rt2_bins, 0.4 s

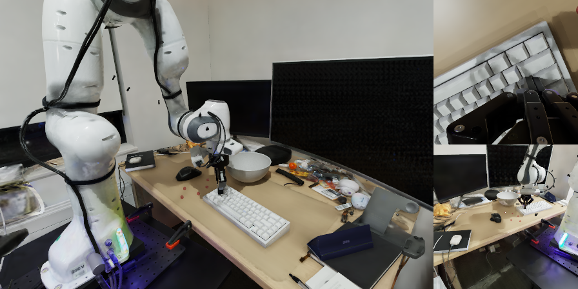R 388 -126 44, 0 0 -100, 71 70 0, 5. Camera -217 -560 503, 76 56 -34, 58 -81 -4

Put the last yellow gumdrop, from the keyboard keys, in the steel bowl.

0 137 128 157 128 128 128 254
